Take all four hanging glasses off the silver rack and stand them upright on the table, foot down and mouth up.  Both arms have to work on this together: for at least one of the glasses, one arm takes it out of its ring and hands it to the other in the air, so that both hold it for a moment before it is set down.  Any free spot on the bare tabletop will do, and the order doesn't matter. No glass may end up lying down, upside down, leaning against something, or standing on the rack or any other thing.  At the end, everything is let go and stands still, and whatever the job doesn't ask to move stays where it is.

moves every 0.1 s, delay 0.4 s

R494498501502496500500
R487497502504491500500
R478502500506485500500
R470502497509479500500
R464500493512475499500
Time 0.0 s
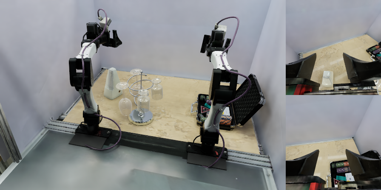C534 R602623554531516594594507468089 L458617580558507581581497442088

R462496491514473499500
R462495490515471498500
R461496490515470498500
R462498490514469498500
R462499489514469497500
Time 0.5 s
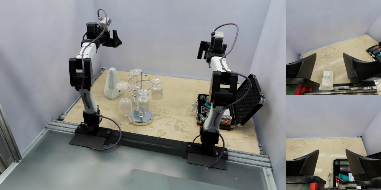C534 R595632553513517598598510485089 L458617580558507581581497442088

R462499488514469497500
R462500486515469497500
R461501484515468497500
R462502483514468497500
R462506483512468497500
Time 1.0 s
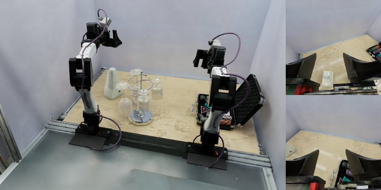C534 R584639549482508598598513517089 L458617580558507581581497442088

R462511483510469497500
R460517481509469497500
R459519479508469497500
R469510484507477498500
R469510482507477497500
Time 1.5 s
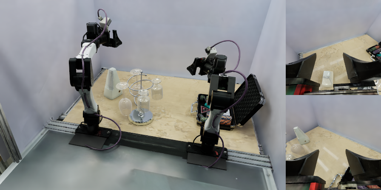C534 R573644544453499588588509547089 L458617580558507581581497442088

R466512480507476497500
R460521476506472497500
R459527475504471497500
R469518479504478498500
R470515477505479497500
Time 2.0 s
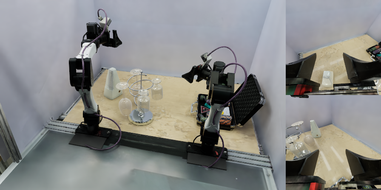C534 R563652539430495571571506571089 L458617580558507581581497442088

R469515475505478497500
R473515479504481497500
R471521478502481497500
R471521476502481497500
R473519478502483497500
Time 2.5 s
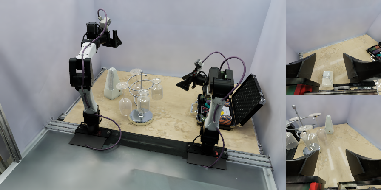C534 R551661531411494546546501589089 L458617580558507581581497442088

R475519480501484498500
R479517483500487498500
R481516485500488499500
R484513487499491499500
R486511492498494500500
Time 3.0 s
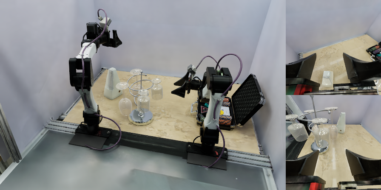C534 R542668524404496526527497596089 L458617580558507581581497442088

R487509496496497500500
R487508498495498500500
R490508500495499500500
R491504501496500501500
R490501502499500501500
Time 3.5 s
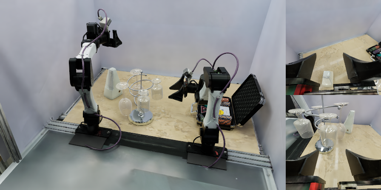C534 R536673520401497514514497599089 L458617580558507581581497442088

R488499502
R488500502
R491500503
R495501503
R496501503
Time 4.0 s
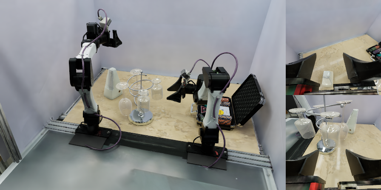C534 R533674519401497511511499599089 L458617580558507581581497442088

R497501503
R497501503
R496501503
R497501502
R498500502
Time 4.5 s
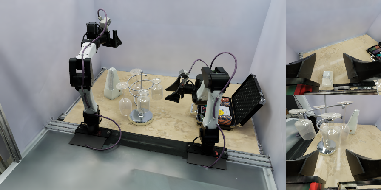C534 R531674518401497511511499599089 L458617580558507581581497442088

hold
hold
hold
hold
hold
